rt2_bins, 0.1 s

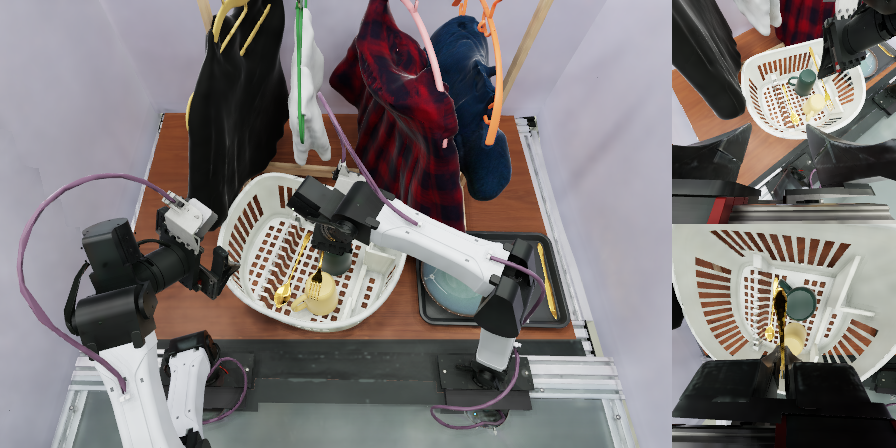R 222 47 207, 46 13 -88, -13 -97 -21, 6. L 156 240 305, 72 -51 -47, -57 -82 0, 86. Camera -151 30 965, 48 0 -88, 1 -100 1

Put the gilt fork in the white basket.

0 129 133 121 127 129 124 255 128 128 128 128 128 128 0
